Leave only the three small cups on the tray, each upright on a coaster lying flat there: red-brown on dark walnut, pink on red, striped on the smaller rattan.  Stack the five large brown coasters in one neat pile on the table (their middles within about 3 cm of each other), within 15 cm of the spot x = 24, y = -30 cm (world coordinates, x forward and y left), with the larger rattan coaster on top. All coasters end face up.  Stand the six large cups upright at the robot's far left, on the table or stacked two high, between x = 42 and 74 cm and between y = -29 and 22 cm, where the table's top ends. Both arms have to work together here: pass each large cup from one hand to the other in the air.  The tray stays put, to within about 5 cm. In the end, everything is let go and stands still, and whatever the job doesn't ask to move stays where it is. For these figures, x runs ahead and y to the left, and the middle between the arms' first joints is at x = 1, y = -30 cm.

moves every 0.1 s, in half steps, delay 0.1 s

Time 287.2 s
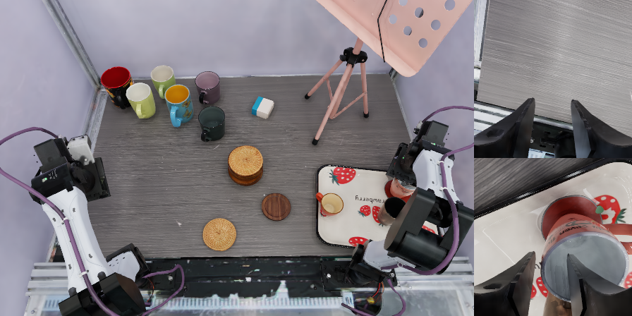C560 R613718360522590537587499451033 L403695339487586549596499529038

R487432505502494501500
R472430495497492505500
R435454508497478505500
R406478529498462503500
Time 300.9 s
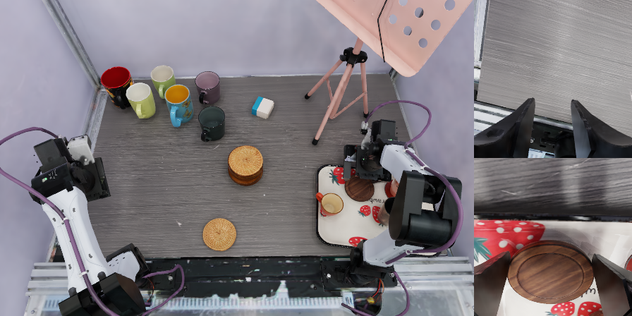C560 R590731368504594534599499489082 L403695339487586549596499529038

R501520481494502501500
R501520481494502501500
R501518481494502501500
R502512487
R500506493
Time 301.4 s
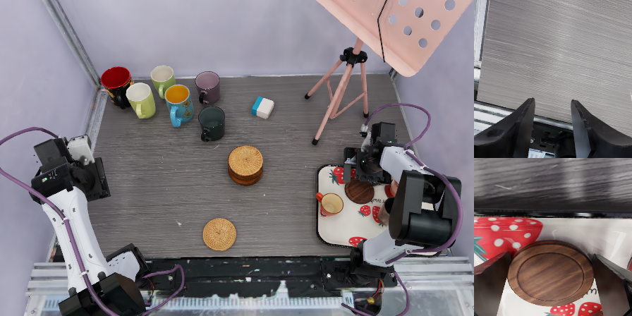C560 R590733366504594533599500489082 L403695339487586549596499529038

R500506493
R500506493
R500506493
R499506494
R499506494
R499506494
R499504494
R499504494
R499504494
R499504494497500500514
R499504494497500500505
R499504494
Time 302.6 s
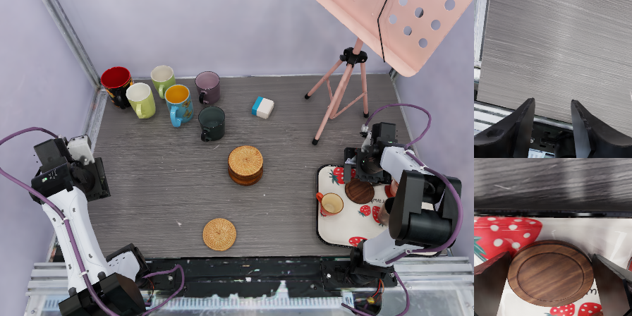C560 R591733366504594533599500489084 L403695339487586549596499529038

R497504493
R497504493
R497504493
R497504493
R497506493
R499504502
R499502509
R499486512
R501472516
R499452512497500500500
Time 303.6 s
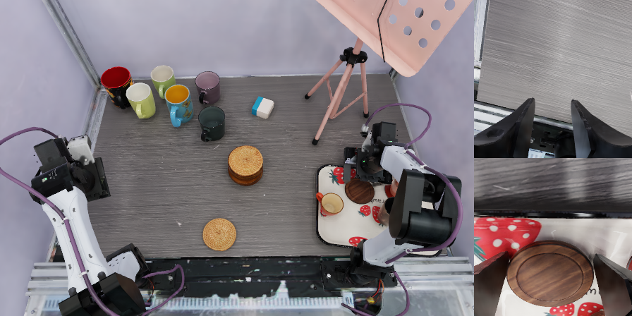C560 R591733366504595532599500489085 L403695339487586549596499529038

R500432510497500500500
R501414516
R503402524508500499500
R501418523511500498500
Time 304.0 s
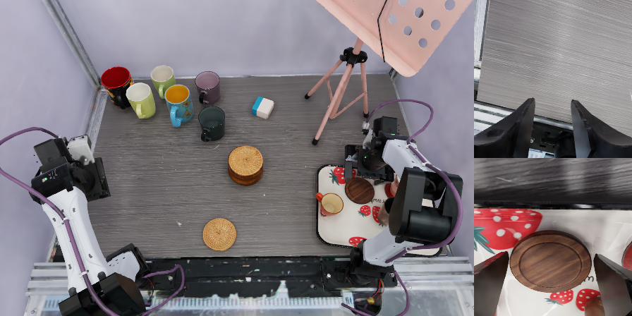C560 R591729366503596527599500489086 L403695339487586549596499529038

R500436517511500498500
R500450514511500498500
R502456518511500498500
R501456523514500498500
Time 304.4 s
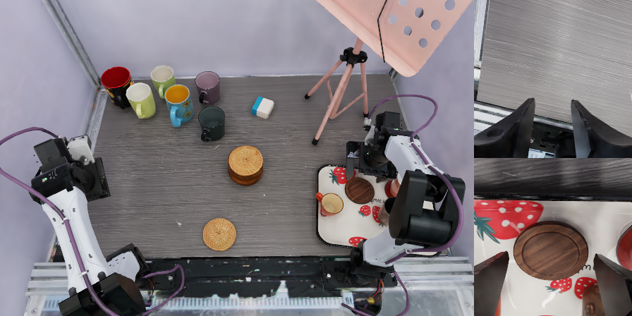C560 R591725365503597526599500489086 L403695339487586549596499529038

R501456526514500498500
R501458526514500498500
R502470518510500497500
R500488507
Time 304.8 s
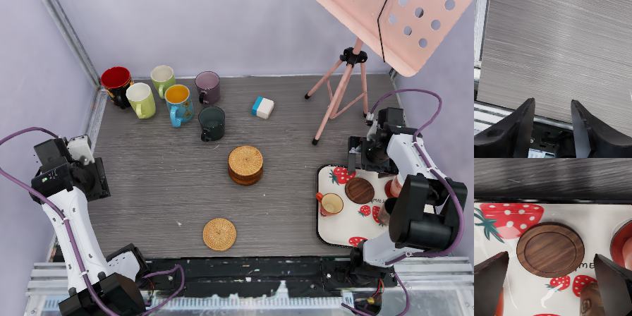C560 R591720368504595531599500489086 L403695339487586549596499529038

hold
R500506497
R500504500
R500504500
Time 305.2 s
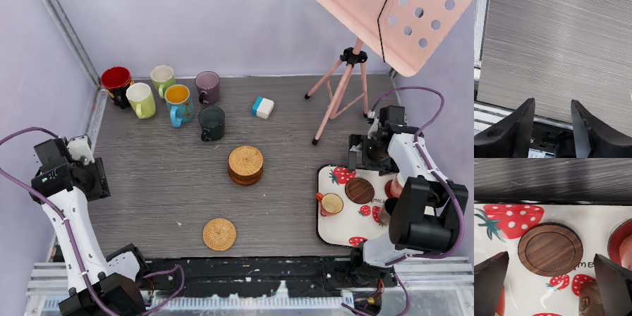C560 R591719368504595532599500488086 L403695339487586549596499529038

R500504500
R500504500
R500504500
R500504500
R500504500
R500504500
R500504500
R477500474493494503494
R452496446488486503494
R425486409483476503489
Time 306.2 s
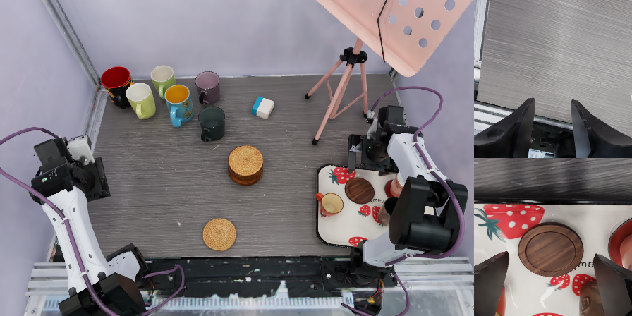C560 R590719368504595531599499489083 L403695339487586549596499529038

R408476378482468502489
R412470366484466501489
R423470367487466501489
R446480397493474500489
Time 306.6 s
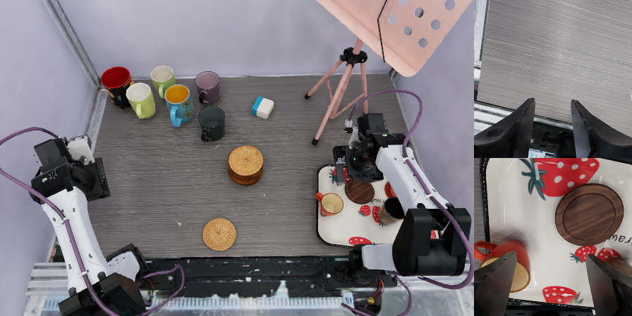C560 R576714355498596529600500508069 L403695339487586549596499529038

R462488426498480499489
R483500456498490499489
R497508470496496499489
R506512477493500500489
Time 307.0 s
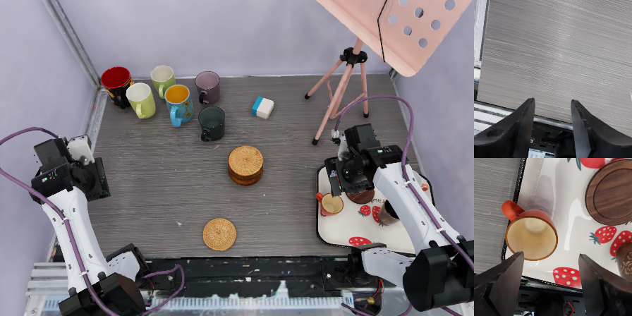C560 R569710347494595531598500520053 L403695339487586549596499529038

R507514480493500500489
R506514482494500498489
R506514482494500498489
R503510485496500499489
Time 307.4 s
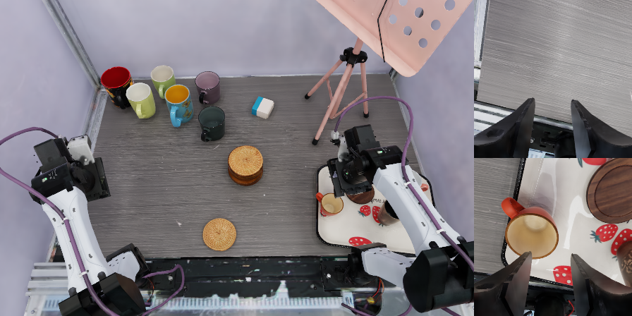C560 R569710346494595529598500520038 L403695339487586549596499529038

R504504491497500500491
R502500497500500500495
hold
hold
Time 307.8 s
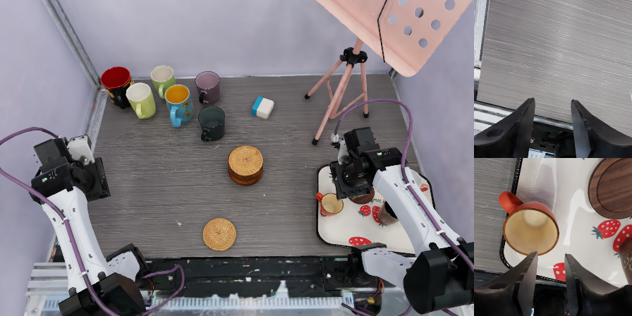C560 R569711344494596528598500520028 L403695339487586549596499529038

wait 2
R501516516506500502500
R501532533513498502500
R500544532513498502500
R498544530510498503500
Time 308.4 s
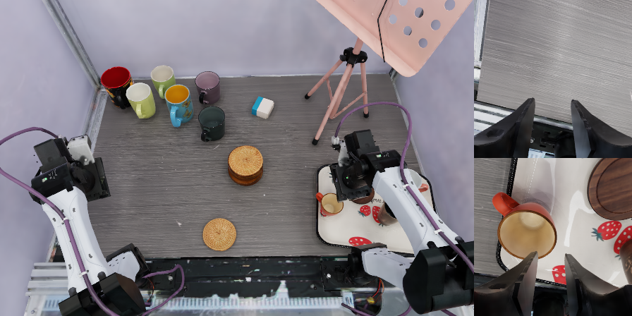C560 R570715344495596528598500519028 L403695339487586549596499529038

R496540527510498503500
R495538524508500503500
R496540509502498501500
R497538500497498500500
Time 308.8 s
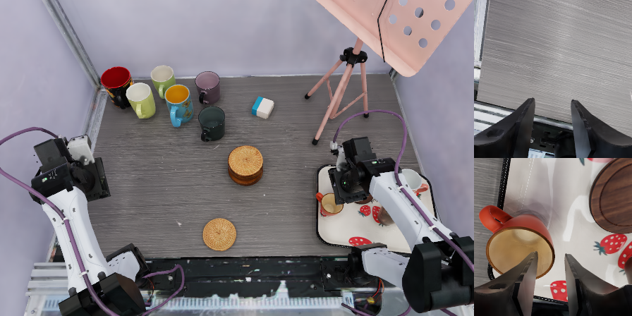C560 R570722345495596529598499519028 L403695339487586549596499529038

R497526500
R497514505
R496504512
R495502514
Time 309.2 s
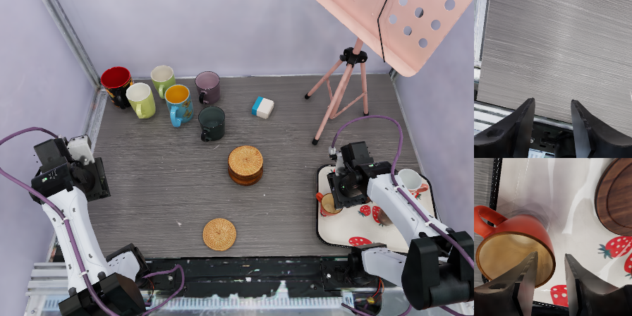C560 R571725343495596527598499519028 L403695339487586549596499529038

R495502511
R496502509
R495502507
R498500503
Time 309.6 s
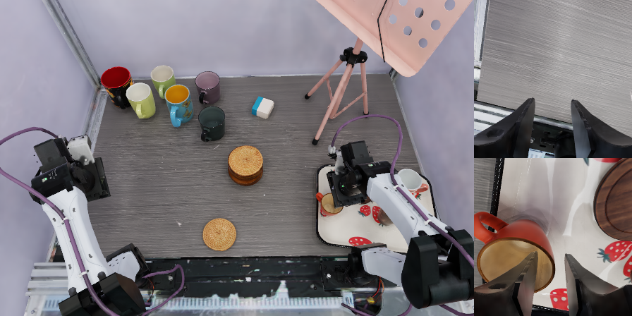C560 R570726344495596528598499519028 L403695339487586549596499529038

hold
hold
hold
R498498499500500500471
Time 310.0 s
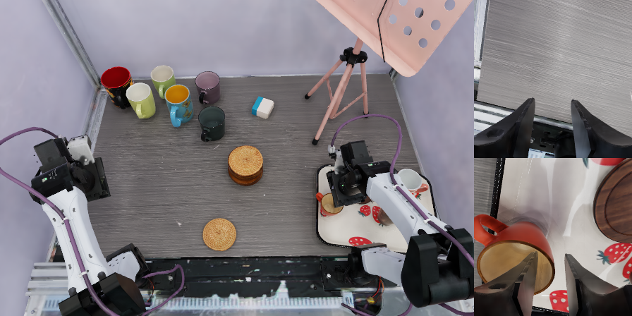C560 R570726345495596528598499520028 L403695339487586549596499529038

R498498499499500502471
R498498499499500502482
R503502495497500498494
R502502494497500498494
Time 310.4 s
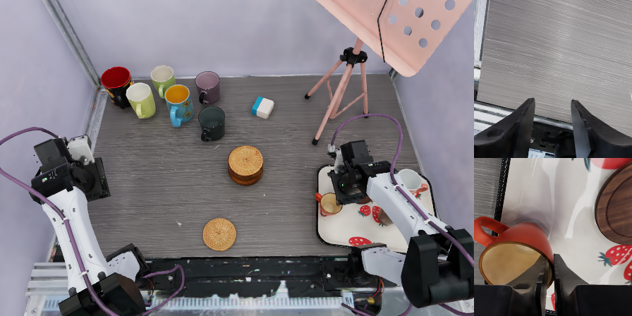C560 R570725345494595529598500520006 L403695339487586549596499529038

R502502494497500498494
R502488494
R503474495
R503456495
R502440497
R502446501
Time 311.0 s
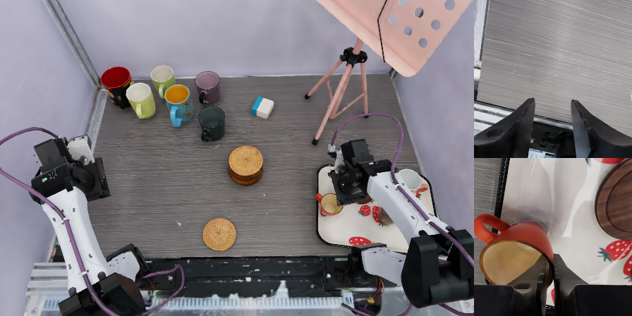C560 R570724344494596527598501520006 L403695339487586549596499529038

R502458504
R502474501
R503480502
R500478507
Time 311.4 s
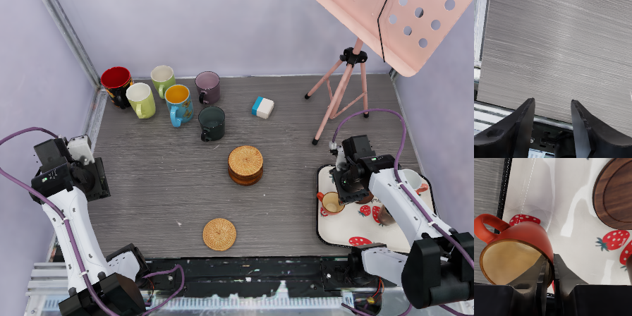C560 R570720344494597525598501520006 L403695339487586549596499529038

R501478508507502500494
R500480510507502500494
R501486508
R501494506
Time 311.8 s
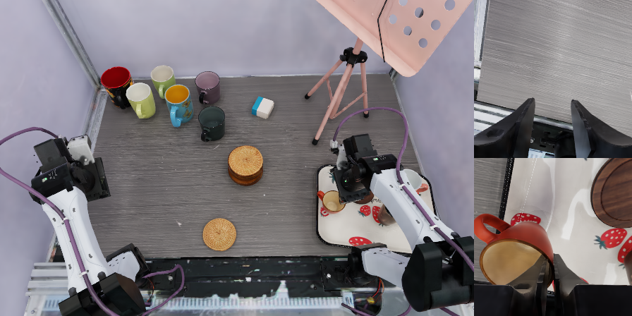C560 R570718344494596527598500520006 L403695339487586549596499529038

hold
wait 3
R516500512500510500495
R532500520502520501495
R559500535504536501494
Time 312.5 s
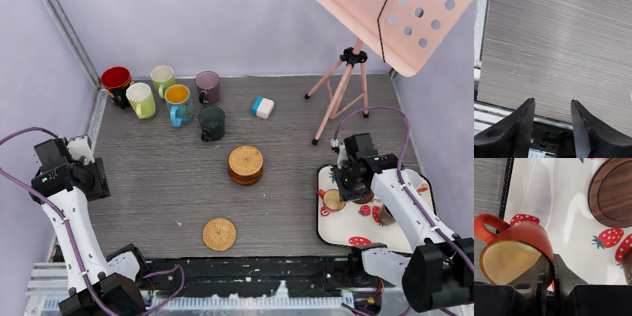C560 R571717345495596528598500518006 L403695339487586549596499529038

R579500544504548501494
R594502557507558500494
R604502567510562500494
R594510565510556500495
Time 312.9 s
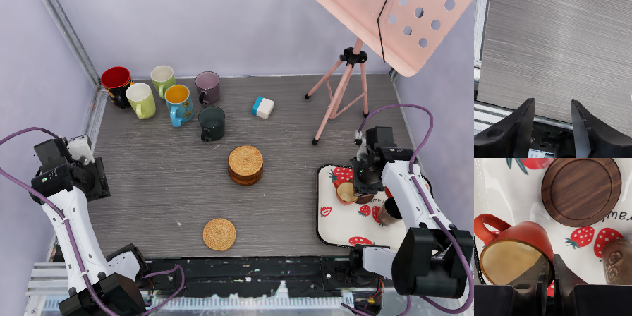C560 R583717350502596528600500493006 L403695339486586549596499529038

R580518557510546500494
R551526542507528500495
R533530529506518499495
R515530513503508500495
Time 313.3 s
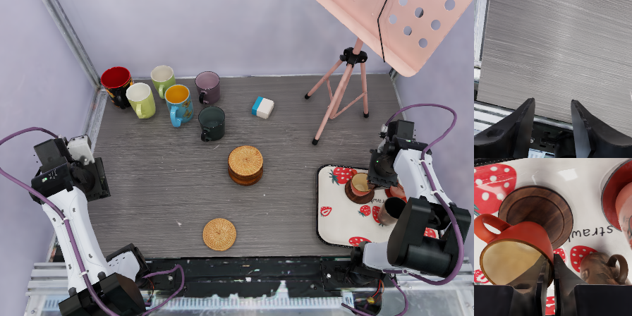C560 R594720356509596528596500471006 L403695339486586549596499529038

R506530499497504500495
R501528491
R500526486496504502495
R500524486
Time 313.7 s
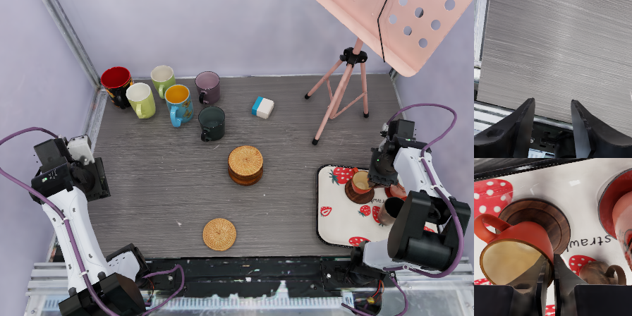C560 R595722358509595529595500470006 L403695339486586549596499529038

R499522487
R501522488
R501520488
R501518488
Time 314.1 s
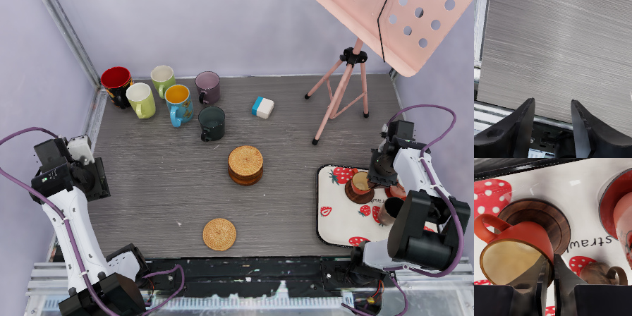C560 R595723358509595529595500469006 L403695339486586549596499529038

R500514490
R499512492
R499512492
R499510492
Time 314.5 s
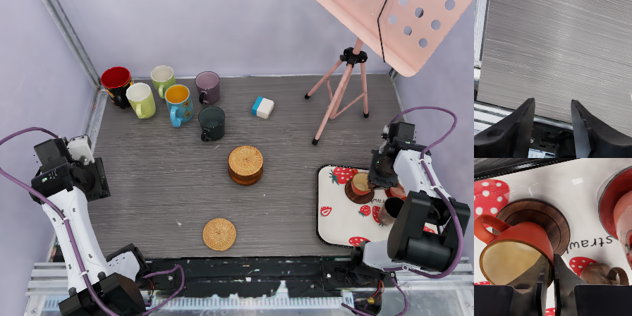C560 R595723357509595529595501468006 L403695339486586549596499529038

R499510492
R499510492
R499510492
R499510492
R499510492
R499510492
R499510492
R499510492494498501529
R499510492494498501529
R499510492494498501525
hold
